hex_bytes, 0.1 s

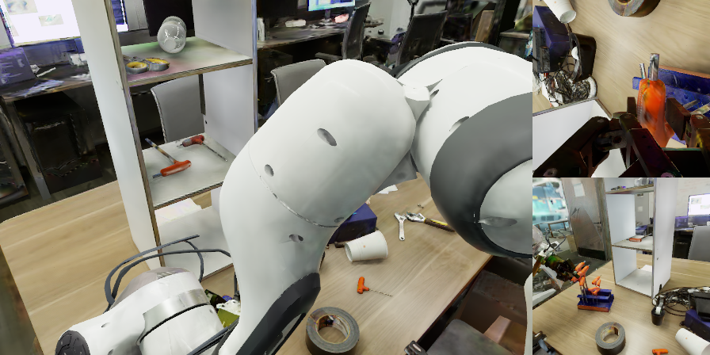R -83 620 452, 40 66 64, -31 75 -58, 29. Camera 836, 0 53 85, 100 0 0

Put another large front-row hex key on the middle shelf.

80E78E796800800800FFD
